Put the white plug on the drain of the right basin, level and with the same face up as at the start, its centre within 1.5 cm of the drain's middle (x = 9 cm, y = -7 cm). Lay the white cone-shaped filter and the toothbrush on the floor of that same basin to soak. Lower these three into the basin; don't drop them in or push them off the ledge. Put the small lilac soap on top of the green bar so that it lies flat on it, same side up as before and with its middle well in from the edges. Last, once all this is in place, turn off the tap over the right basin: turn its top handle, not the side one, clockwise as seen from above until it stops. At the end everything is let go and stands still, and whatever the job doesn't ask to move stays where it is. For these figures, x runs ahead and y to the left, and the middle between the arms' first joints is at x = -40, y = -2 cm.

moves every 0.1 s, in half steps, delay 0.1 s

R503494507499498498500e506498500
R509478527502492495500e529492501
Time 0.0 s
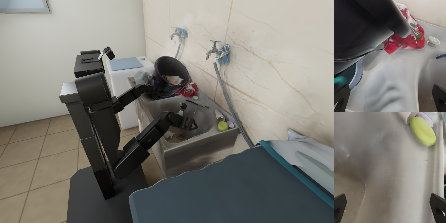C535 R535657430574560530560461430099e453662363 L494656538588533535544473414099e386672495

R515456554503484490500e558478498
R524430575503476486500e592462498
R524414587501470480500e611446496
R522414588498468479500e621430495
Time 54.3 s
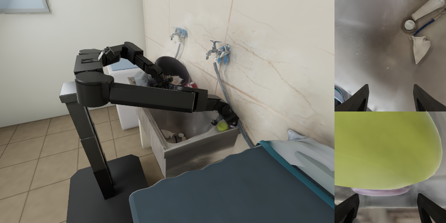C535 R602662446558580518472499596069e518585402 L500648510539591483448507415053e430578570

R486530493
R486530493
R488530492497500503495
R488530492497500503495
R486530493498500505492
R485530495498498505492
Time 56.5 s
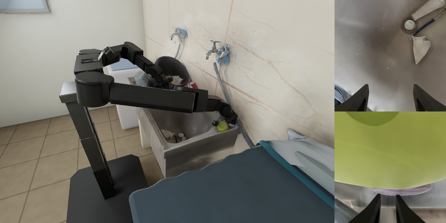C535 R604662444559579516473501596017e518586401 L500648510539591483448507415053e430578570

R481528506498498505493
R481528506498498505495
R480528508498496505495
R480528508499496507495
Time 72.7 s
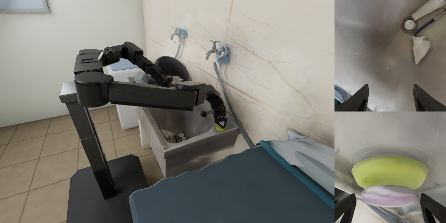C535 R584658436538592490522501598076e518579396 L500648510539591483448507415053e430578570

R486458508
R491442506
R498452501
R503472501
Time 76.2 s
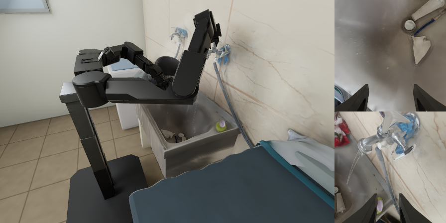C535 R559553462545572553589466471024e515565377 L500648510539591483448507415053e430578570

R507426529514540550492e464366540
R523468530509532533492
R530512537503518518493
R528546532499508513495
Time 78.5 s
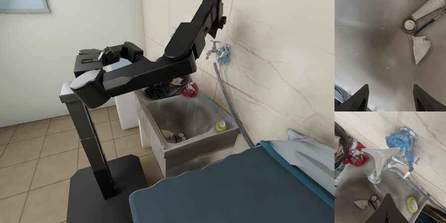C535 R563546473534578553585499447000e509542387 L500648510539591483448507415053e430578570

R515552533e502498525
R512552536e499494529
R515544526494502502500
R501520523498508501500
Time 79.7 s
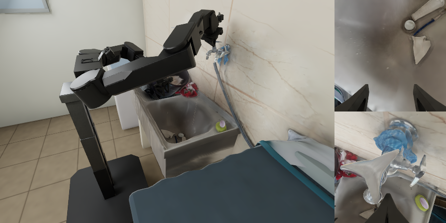C535 R565558481543579543568502427000e508539393 L500648510539591483448507415053e430578570

R474496532497508497500
R472496537497508497500e484472535
R471496540499510496500e482470540
R471496542497508497500
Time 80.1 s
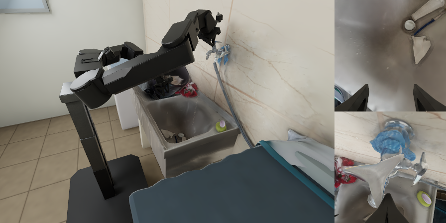C535 R565558482548579537559501419000e507536397 L500648510539591483448507415053e430578570

R475500545497506499500
R481498544497508499500
R489500541497512499500
R498500533499514498500
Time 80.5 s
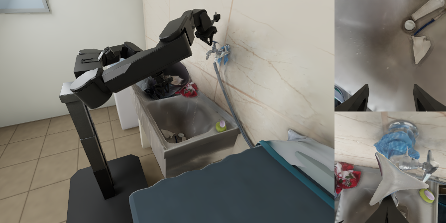C535 R563558487553579530550500413000e504533405 L500648510539591483448507415053e430578570

R502498527499516498500
R509496518499518498500e479484549
R513494516499520498500e475484551
R517492506499522498500
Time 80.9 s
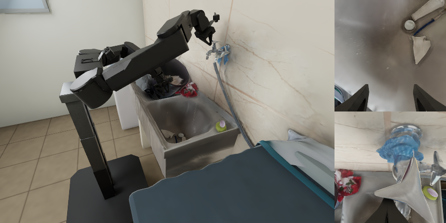C535 R563559492556580524539500408000e502532414 L500648510539591483448507415053e430578570

R519492505499522498500
R520492503499514498500
R523492497501508497500
R522494496
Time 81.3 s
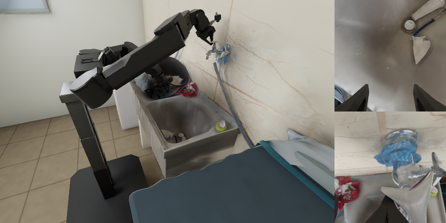C535 R566559494558580517530499404000e499531422 L500648510539591483448507415053e430578570

R524496495
R523494493
R521496487502506499500
R507486484502506499500
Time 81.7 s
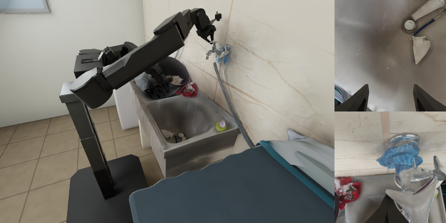C535 R566558495557580517530499405000e498531424 L500648510539591483448507415053e430578570

R493474483503506497500
R479462480503502497511
R466446479502496495511e477454464
R451434474504486488540e479446437
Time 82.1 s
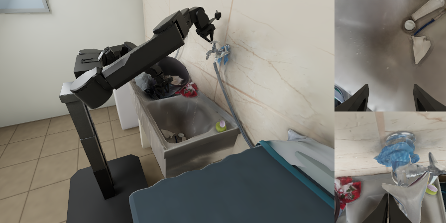C535 R564555493558580518529501404005e497529421 L500648510539591483448507415053e430578570

R445426464501480482540
R456464481501482491537
R473490502499490498518
R481506516498494501507
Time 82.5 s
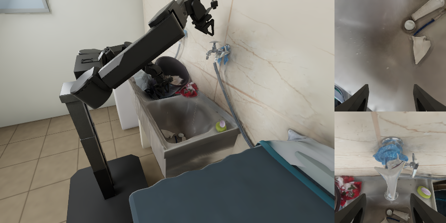C535 R559544486563574524535500406055e495521409 L500648510539591483448507415053e430578570

R484506515
R484506515
R486504512
R489502511
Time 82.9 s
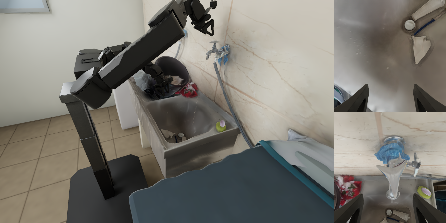C535 R558544487563574524536500407058e495521409 L500648510539591483448507415053e430578570

R494502507
hold
hold
hold
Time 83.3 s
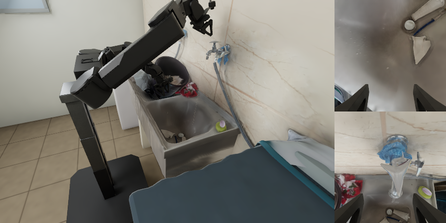C535 R557545488562574524537499407058e495521409 L500648510539591483448507415053e430578570

hold
hold
hold
hold
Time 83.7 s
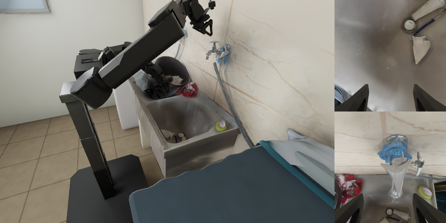C535 R557545488562574524537499407058e495521409 L500648510539591483448507415053e430578570

hold
hold
hold
hold
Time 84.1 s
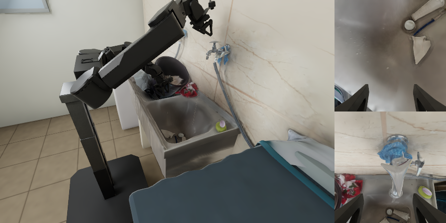C535 R557545488562574524537499407058e495521409 L500648510539591483448507415053e430578570

hold
hold
hold
hold
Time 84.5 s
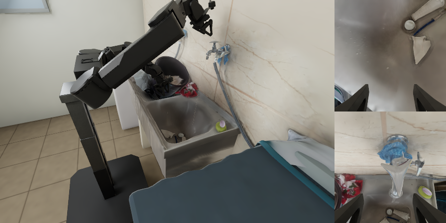C535 R557545488562574524537499407058e495521409 L500648510539591483448507415053e430578570

done
